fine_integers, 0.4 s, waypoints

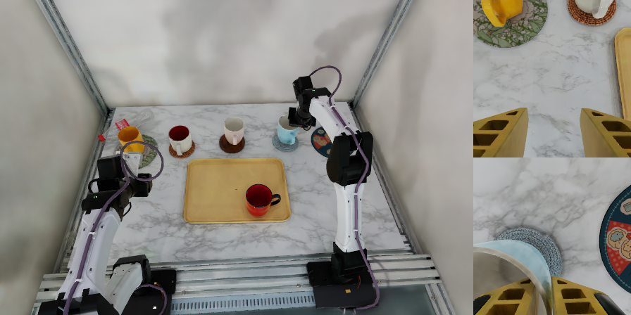R 534 -251 106, 38 -8 -92, -19 -98 0, 8. L 278 315 158, 68 -2 -73, -4 -100 0, 36. Camera -166 36 897, 57 -4 -82, -5 -100 1
53378,-25140,10636,30238,-2943,6130,847,27821,31533,15839,29104,-528,11513,3565

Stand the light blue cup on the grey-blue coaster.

53594,-25044,8480,30295,-2893,6038,0,27812,31510,15815,29099,-505,11504,3600
